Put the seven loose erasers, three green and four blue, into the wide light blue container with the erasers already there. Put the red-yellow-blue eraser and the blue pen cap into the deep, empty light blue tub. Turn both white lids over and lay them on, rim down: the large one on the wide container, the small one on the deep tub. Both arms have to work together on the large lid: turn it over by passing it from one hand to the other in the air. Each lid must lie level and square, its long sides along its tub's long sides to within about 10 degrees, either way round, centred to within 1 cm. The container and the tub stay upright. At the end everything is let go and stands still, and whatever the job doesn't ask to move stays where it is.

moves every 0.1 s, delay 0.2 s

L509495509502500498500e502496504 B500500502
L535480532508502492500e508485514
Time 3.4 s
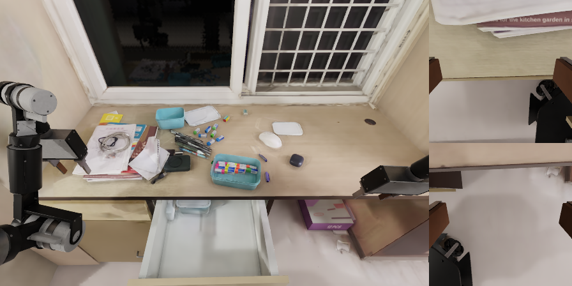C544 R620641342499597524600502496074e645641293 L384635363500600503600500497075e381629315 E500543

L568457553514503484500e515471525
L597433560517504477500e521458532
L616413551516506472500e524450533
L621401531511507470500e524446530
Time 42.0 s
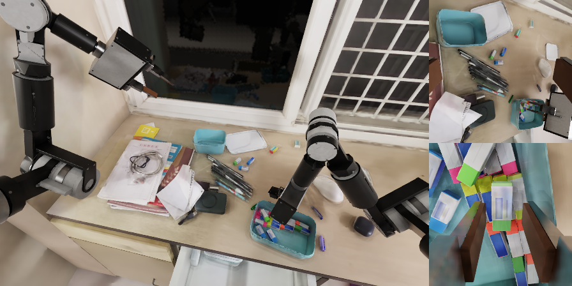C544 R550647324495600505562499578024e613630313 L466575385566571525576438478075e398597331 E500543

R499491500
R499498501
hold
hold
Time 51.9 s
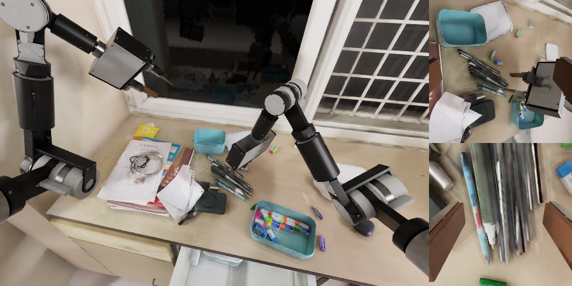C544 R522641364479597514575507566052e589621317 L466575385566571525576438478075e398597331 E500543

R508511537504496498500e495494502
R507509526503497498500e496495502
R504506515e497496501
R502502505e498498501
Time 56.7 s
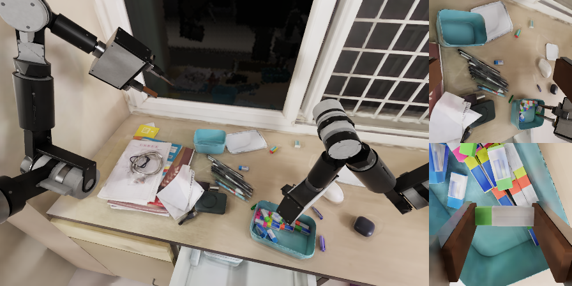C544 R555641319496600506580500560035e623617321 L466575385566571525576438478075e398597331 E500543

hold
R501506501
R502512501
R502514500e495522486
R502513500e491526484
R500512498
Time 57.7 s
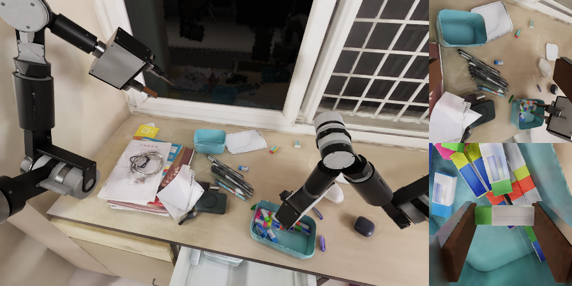C544 R556648319496600507580499559035e622626315 L466575385566571525576438478075e398597331 E500543

R499501499499500500510
R500487500
R500475500e480496504
R499480501501500501506e482500501
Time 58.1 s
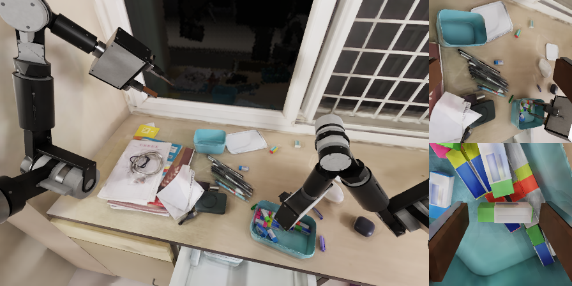C544 R556649319497600506580499559047e619630313 L466575385566571525576438478075e398597331 E500543

R498488500500500501506
R500495500
hold
hold
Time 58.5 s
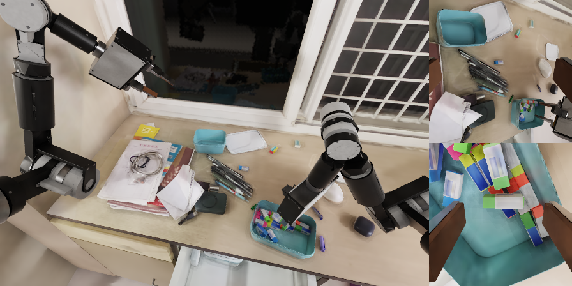C544 R556642319496600506580500559052e614628314 L466575385566571525576438478075e398597331 E500543

hold
R497499503500501501500e498500500
R488497513501506502500e493498502
R479494527501512504500e486496503
R472492538500516506500e480495504
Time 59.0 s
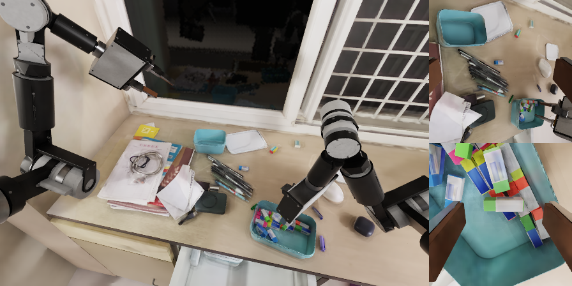C544 R554641321495600506582500557052e612628315 L466575385566571525576438478075e398597331 E500543

R468492548500520506500e475493504
R469494554501523505500e471491504
R471497556501524504500e469490503
R475500557500524502500e466488503
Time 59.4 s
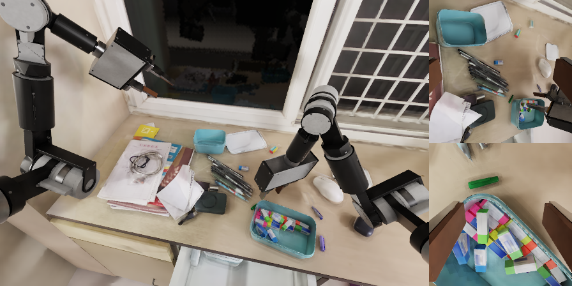C544 R542638339489599510594507533052e603625316 L466575385566571525576438478075e398597331 E500543

R481505553499522500500e466488502
R486510547499520498500e468488500
R490513539500518496500e470488499
R494514530500515495500e474489498
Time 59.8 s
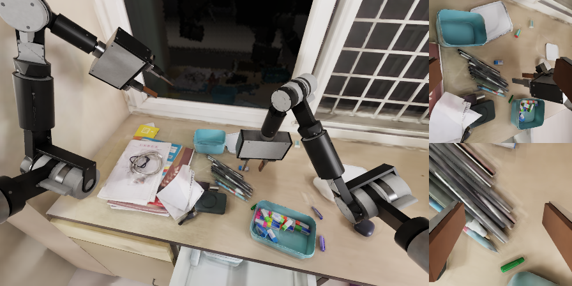C544 R533640363492599514600508498052e590620317 L466575385566571525576438478075e398597331 E500543

R497514522499512495500e478491498
R498511514499508495500e483493498
R499507507499504497500e491496499
R499502503e497499500
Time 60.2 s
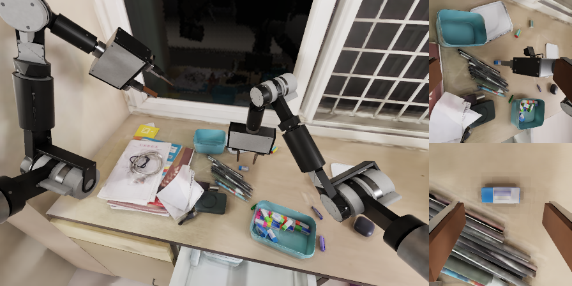C544 R531645376502599514597501477052e580616317 L466575385566571525576438478075e398597331 E500543

hold
hold
hold
hold
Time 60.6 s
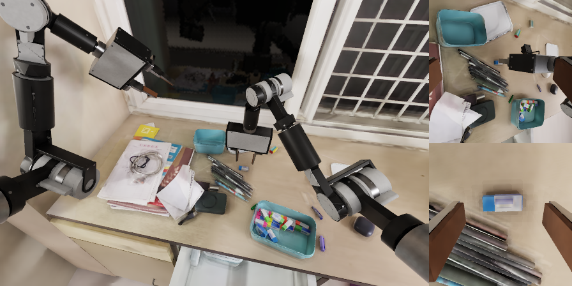C544 R531647377504599513597499474052e577615316 L466575385566571525576438478075e398597331 E500543

R500506500
R500512500500499500500
R501515499
R501515499500499500500
R501514500
R501512500500499500500
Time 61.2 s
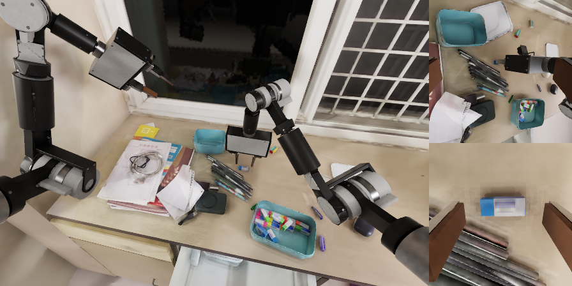C544 R531651377504599513597500475052e578618315 L466575385566571525576438478075e398597331 E500543

R501511499
R500510499
R500505500500500500460
R501502500500500500460
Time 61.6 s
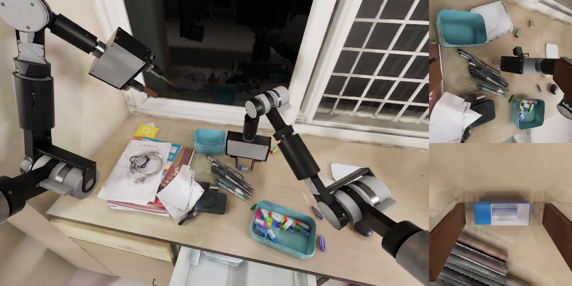C544 R531656377504599514597500476052e579620314 L466575385566571525576438478075e398597331 E500543

R501501500500500500466
R500500500500500500466
R500500500500500500466
R500478500
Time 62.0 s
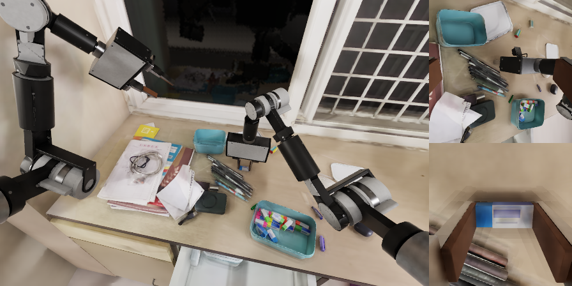C544 R531657377504599514597500476036e579621314 L466575385566571525576438478075e398597331 E500543

R500455500
R499470501
R499493501
hold
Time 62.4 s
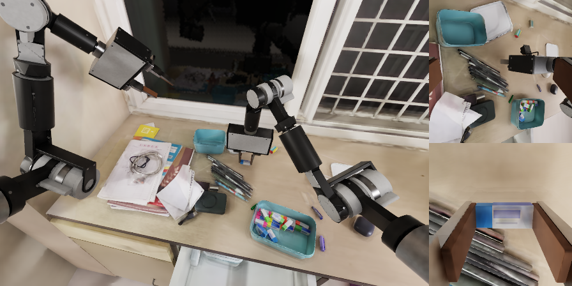C544 R531647377504599513597499476035e578616316 L466575385566571525576438478075e398597331 E500543

hold
R500498500e501500501
R499493499501498502490e506500502
R497487497503496504490e512501504
R497483493504494505490e517502505
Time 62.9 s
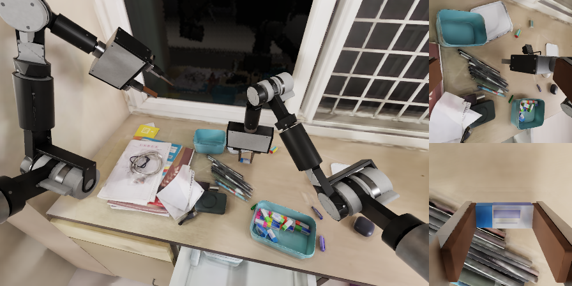C544 R531645377503599514597501477035e579615317 L466575385566571525576438478075e398597331 E500543

R498480488504492506490e522502506
R499479481505490506490e526501507
R500479474505488505490e530501507
R503483466504486503490e531500507
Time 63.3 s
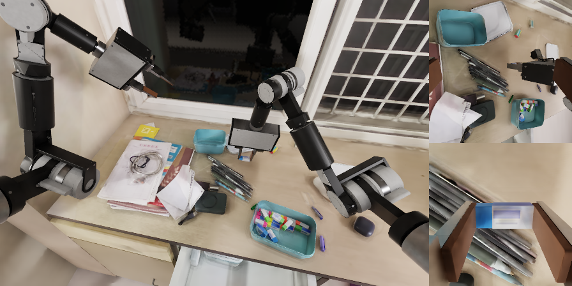C544 R529637372492598519599510488035e587616319 L466575385566571525576438478075e398597331 E500543

R508489457503483502490e534500506
R513495450501481500490e536500505
R519502445500481497490e535499504
R525508442500481495490e535499503
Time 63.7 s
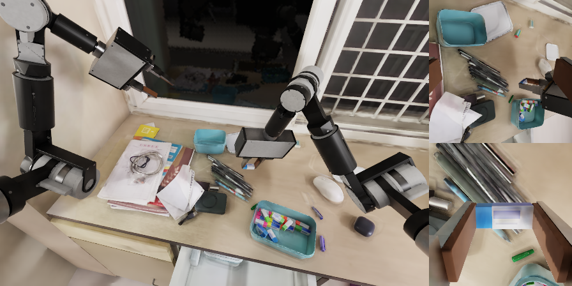C544 R531631355483596521598515513035e600616322 L466575385566571525576438478075e398597331 E500543

R531512441498481494490e535498501
R536515444497483493490e532498500
R538516448497484492490e529498499
R537515455497486491490e524498499
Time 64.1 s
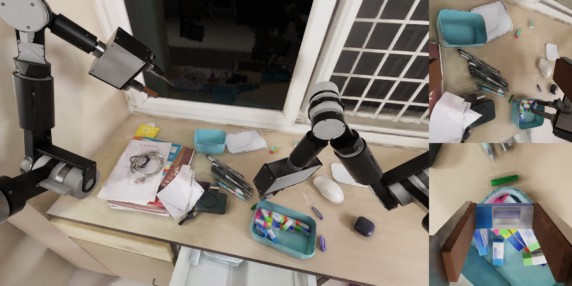C544 R542634329485598513591508541035e615615323 L466575385566571525576438478075e398597331 E500543

R532512465498489492490e519498499
R525509474498492495490e515499499
R515506485498496497490e510500499
R505502495e503500500
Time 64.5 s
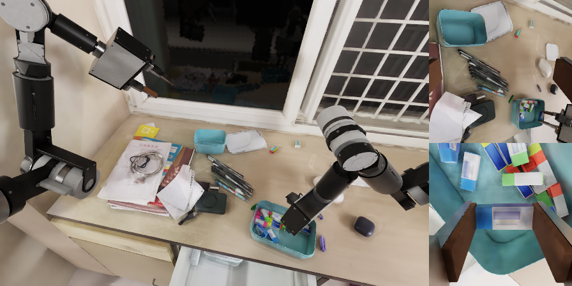C544 R557640311494600507582501557035e624615322 L466575385566571525576438478075e398597331 E500543

hold
hold
hold
hold
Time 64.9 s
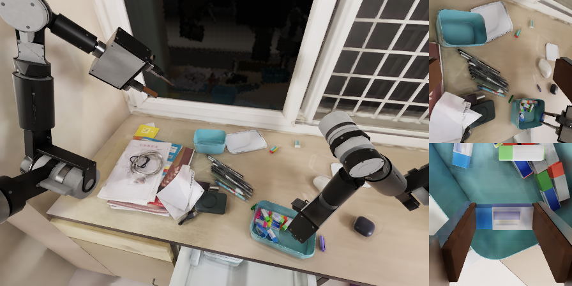C544 R559641308496600506581500559035e626615322 L466575385566571525576438478075e398597331 E500543

R500506500
R500512500
R501515500e497524485
R501515500e494529482
R499510498
R500509499
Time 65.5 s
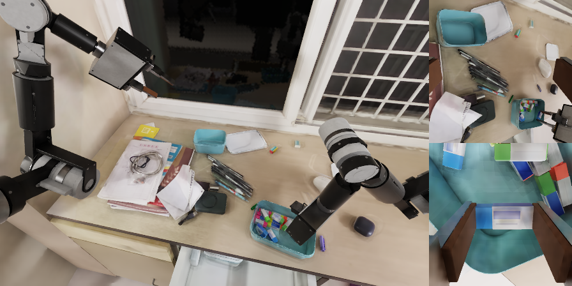C544 R559646309496600506581499559035e626620319 L466575385566571525576438478075e398597331 E500543

R500513500e496521485
R500514500e494526481
R499514498
R500510499
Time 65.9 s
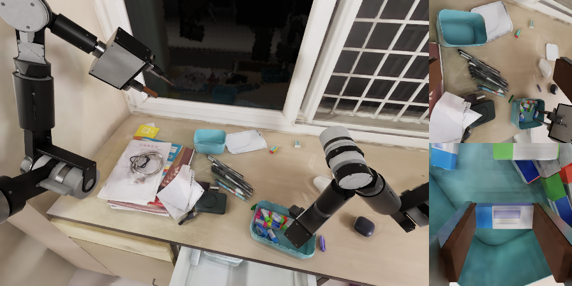C544 R559651309496600506581499559035e626627314 L466575385566571525576438478075e398597331 E500543

R501507500500500500504
R500508500e496515487
R500505500500499500514e492516487
R499501499500499500510
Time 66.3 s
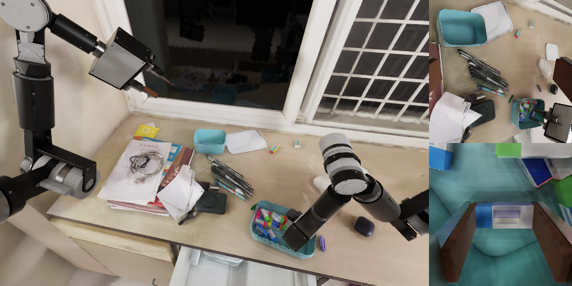C544 R559655309496600506581500559036e626631310 L466575385566571525576438478075e398597331 E500543

R500488500
R500476500
R499484500500500501478e490494507 Le500500500
R499481500500500501478e486494507
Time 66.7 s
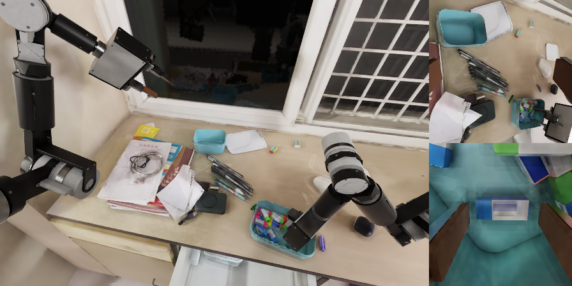C544 R560652308497600506580499560046e622634309 L466575385566571525576438478075e398597331 E500543

R500485500500500500491e492491509 Le500500500
R498496501e504490508 Le500500500
Re508490508 Le500500500
R500485500
